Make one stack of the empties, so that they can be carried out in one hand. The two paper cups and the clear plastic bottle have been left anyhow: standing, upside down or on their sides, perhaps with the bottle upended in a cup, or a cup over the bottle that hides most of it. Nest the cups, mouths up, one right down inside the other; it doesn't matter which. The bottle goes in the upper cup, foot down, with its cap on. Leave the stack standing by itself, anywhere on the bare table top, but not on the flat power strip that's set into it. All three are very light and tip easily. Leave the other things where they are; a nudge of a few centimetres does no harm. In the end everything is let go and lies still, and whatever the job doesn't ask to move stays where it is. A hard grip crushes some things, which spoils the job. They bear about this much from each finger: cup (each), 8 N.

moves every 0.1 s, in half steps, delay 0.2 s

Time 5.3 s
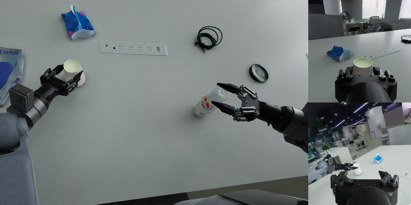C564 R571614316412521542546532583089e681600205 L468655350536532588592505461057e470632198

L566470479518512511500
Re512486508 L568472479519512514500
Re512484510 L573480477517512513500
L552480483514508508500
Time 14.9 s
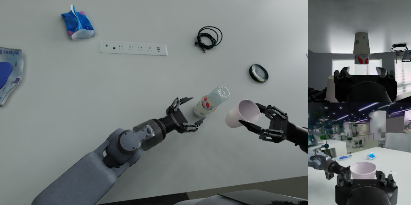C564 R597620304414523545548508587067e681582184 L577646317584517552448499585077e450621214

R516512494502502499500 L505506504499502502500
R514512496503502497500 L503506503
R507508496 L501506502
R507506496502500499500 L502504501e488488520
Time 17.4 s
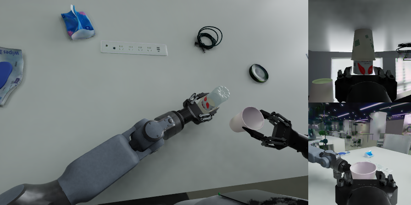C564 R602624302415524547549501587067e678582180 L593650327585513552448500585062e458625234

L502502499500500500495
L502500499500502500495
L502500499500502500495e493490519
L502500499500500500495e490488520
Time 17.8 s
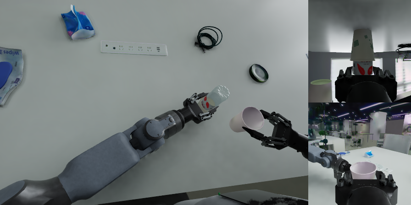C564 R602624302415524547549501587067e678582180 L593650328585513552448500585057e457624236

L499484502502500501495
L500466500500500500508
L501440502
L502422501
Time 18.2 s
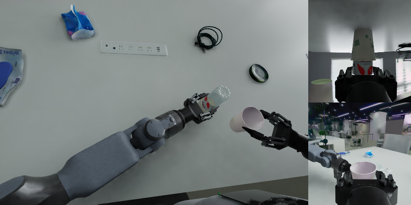C564 R602624302415524547549501587067e678582180 L594648327585514551448500585056e456623238

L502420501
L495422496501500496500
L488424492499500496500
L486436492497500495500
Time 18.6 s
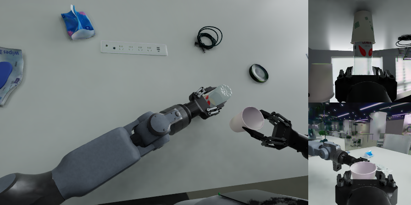C564 R602624302415524547549501587067e678582180 L593634327585513552448500585056e453620239

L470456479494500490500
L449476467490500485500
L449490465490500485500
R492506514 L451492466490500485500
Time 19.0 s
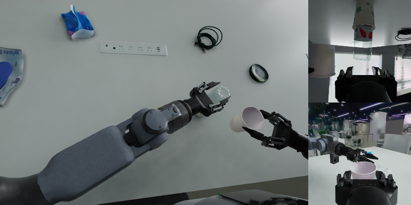C564 R602624302415524547549501587067e679582181 L586625324585510551448508585054e447616235

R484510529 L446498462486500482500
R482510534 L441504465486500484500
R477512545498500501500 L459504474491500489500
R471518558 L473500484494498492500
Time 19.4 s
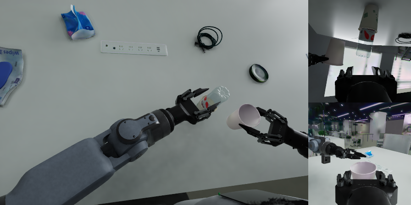C564 R600625305415524548549501587067e680584184 L577624318586505551449519584054e440611226

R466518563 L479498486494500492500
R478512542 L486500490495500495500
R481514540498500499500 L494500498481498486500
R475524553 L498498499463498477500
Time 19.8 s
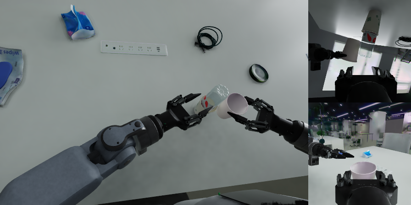C564 R594629316415524547549502587067e684588197 L571625314586502551451525583054e436606221

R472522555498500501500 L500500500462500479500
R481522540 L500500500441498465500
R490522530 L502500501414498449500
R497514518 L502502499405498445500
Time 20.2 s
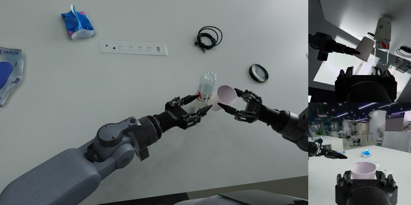C564 R589633324415524547549504587067e685593207 L571624314586502551456554572054e436607220

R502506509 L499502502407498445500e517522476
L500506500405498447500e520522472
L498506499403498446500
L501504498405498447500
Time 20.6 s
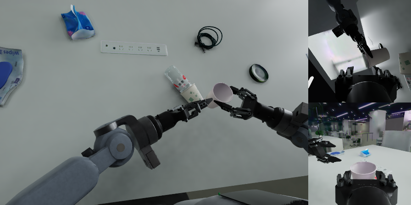C564 R588635327415524547549504587067e685596210 L571624314586501551494599508054e439610216

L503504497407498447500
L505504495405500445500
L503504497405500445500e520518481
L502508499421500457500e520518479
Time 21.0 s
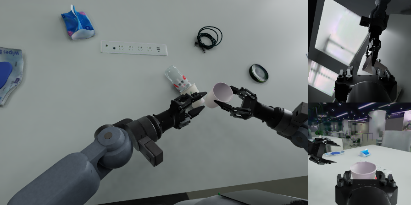C564 R588635327415524547549504587067e685596210 L571624314586502551529582450054e442613212

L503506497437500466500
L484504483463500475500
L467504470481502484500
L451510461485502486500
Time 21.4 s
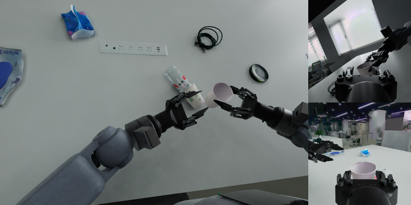C564 R588635327415524547549504587067e685596210 L569623314586500552549532419054e443614207

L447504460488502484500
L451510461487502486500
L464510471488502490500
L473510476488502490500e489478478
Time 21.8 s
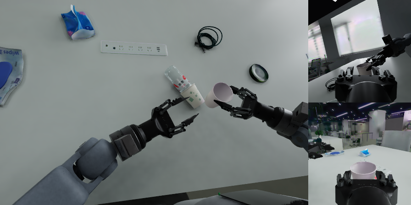C564 R588635327415524547549504587067e685596210 L559624308585496552552521417054e438607201

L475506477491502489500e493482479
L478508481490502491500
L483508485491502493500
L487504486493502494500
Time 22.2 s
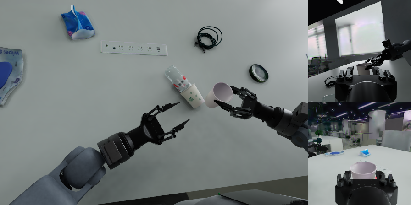C564 R588635327415524547549504587067e685596210 L552624303585492553553511416054e435602197

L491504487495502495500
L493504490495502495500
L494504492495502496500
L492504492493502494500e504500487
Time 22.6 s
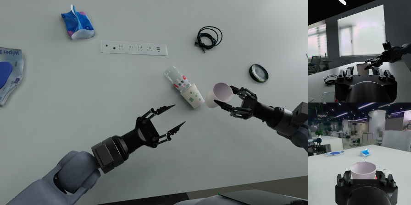C564 R588635327415524547549504587067e685596210 L550624302584490553554506416054e434599195

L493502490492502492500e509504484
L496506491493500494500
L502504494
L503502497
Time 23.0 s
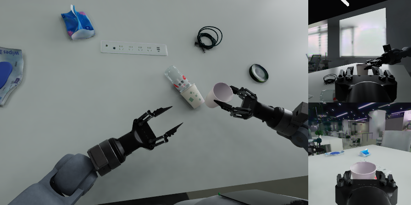C564 R588635327415524547549504587067e685596210 L548625300584489553554501416054e435599193

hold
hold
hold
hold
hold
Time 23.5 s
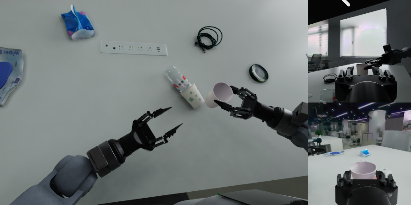C564 R588635327415524547549504587067e685596210 L548625300584489554554501416054e435599193

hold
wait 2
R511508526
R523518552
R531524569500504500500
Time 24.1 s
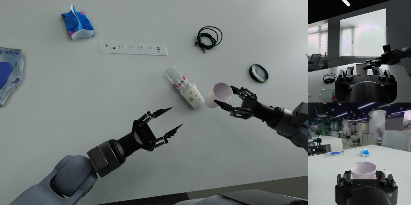C564 R588636328415524546549504587067e684597212 L548625300584489553553500415054e435599193

R531526569500508500500
R531524567500508500500
R523516546
R522518548500506500500
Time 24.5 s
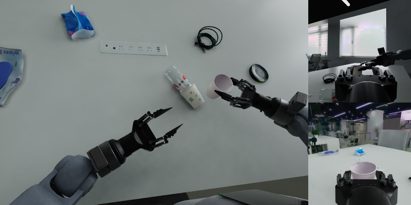C564 R594640342417524550552504585067e682602219 L548625300584489553553500415054e435599193

R524522554498510499500
R529526566498512499500
R522516550500510500500e480526519
R523518550500512500500e477528514
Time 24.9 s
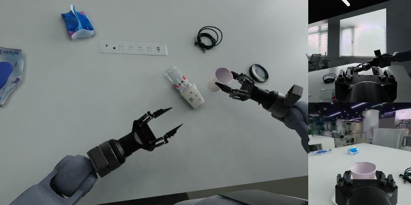C564 R598644352420525554557504582067e679607225 L548625300584489553553500415054e435599193

R526520557500516500500
R531522567502520501500
R520518547500514500500
R516516538500514500500
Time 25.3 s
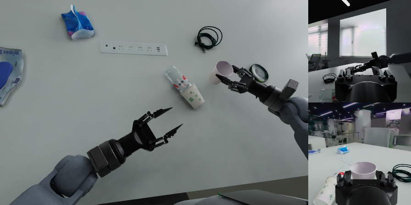C564 R603648363426525562565504576067e675612229 L548625300584489553553500415054e435599193

R516516538500516500500
R514518533500514500500
R513514527500512500500
R511510522500510500500
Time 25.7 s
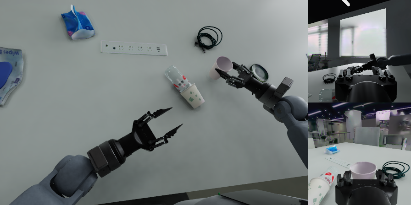C564 R606651370431525568571504570067e672615230 L548625300584489553553500415054e435599193

R508510517500508500500
R505506512
R504506509500504500500
R504508509500506500500
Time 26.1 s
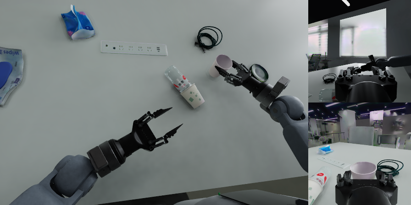C564 R608654374436525573576504565067e670617231 L548625300584489553553500415054e435599193

R504510509500506500500
R504510507500506500500
R506508508500506500500
R503504505
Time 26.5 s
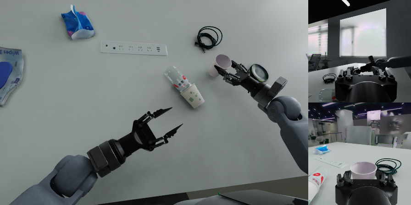C564 R609655376439525575578504562067e668619231 L548625300584489553553500415054e435599193

hold
hold
hold
hold
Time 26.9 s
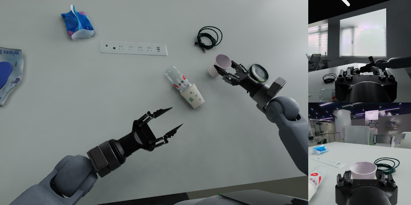C564 R609656376440525576579504561067e668619231 L548625300584489553553500415054e435599193

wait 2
R500504500
R500510500502500499500
R502514501
R502518501
R502514501
R498510499
R498504499500500500526
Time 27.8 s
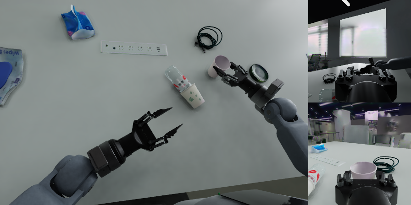C564 R609659376440524576579503561067e667620232 L548625300584489553553500415054e435599193

R498500499500500500526
R501500498500500500519
R501498498500500500506
R515490477
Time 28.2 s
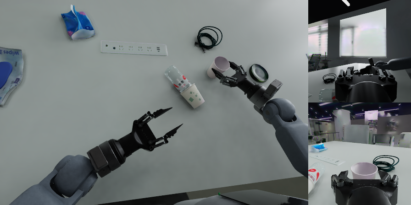C564 R609660376440525576579503561091e667620231 L548625300584489553553500415054e435599193

R531482457
R525476440497500495500
R508470434496500493500
R497468437495500495500
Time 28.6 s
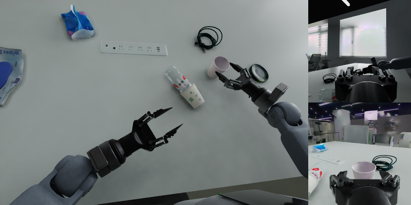C564 R613658371441525577580503561092e670617226 L548625300584489553553500415054e435599193

R481470441492500492500
R464470442489502487500
R455464444492500485500e513478462
R444472449487500480495e507488481
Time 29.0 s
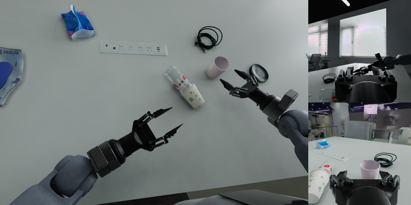C564 R612652358445535576581500559092e676610216 L548625300584489553553500415054e435599193

R439480458482504476495
R449480473490500485495
R447482481490500483500
R445500481481504472500e510498575
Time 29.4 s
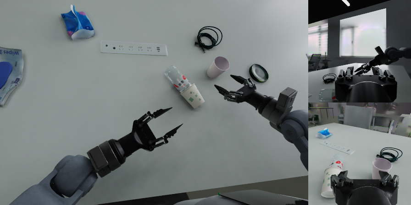C564 R602648350452549572582495558088e678607217 L548625300584489553553500415054e435599193

R421484478479502471500e562416658 L500500500500500500508
R427486480479502469500
R451496476478502461500e535342732
R458500472474504458500e488354731
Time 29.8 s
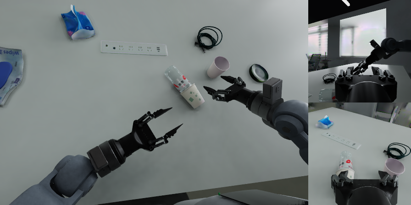C564 R590649346465567565583490555087e682599238 L548625300584489553553500415053e435599193

R470498473472506453500e453352730
R478498473471506448500e419360723
R486494477472506444500e397376700
R491488487478506450500e392402659
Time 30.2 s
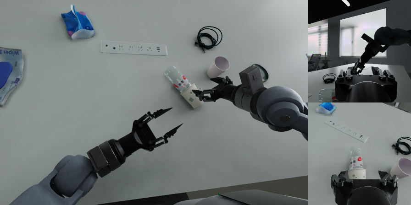C564 R580650341477580555582486556087e681582267 L548625300584489553553500415053e435599193

R488486499487502465500e413430603
R489498503489502478500
R494508500488504482500
R491508502490504485500e442456544
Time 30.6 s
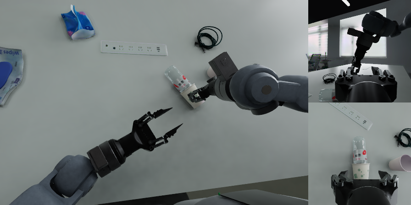C564 R577650337504591541577472557087e662565296 L548625300584489553553500415053e435599193

R493506504493502488500e450446538
R498506508496502491500
R501510504496502493500
R503512505494502492500e468462518
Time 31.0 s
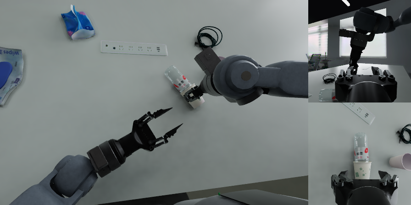C564 R575651336513593535575468557087e652558303 L548625300584489553553500415053e435599193

R501508504495502495500e469450516
R502500509
hold
hold
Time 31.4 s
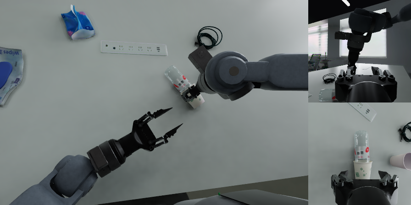C564 R576653337517593532575467557087e648553306 L548625300584489553553500415053e435599193

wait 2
R501514504500500500495
R504528509499498502495
R507546512500498500495e491496504
R513556514500498500495e483490508
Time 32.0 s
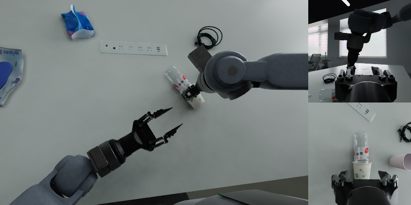C564 R575655338515593533575467558084e647553306 L548625300584489553553500415053e435599193

R511550520501498498495 Le509510490
R514548518501500498495 Le511512489
R509540513500500500495 L506506514502504507524
R509534507498502499495e479480509 L511512526504508516524
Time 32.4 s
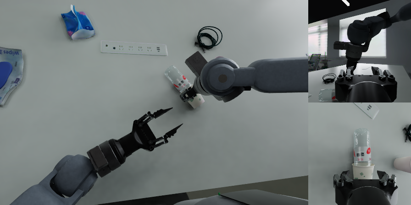C564 R577665342515593534574467559078e644552307 L548625300584489553553500415053e436600193

R505520505500502500495e472462513 L518516547508510525517
R504506509502500499495 L526524555508512531500
R505504505500500500495 L527522559512514532500
R501504502500500500495e482472505 L524520554511516534500
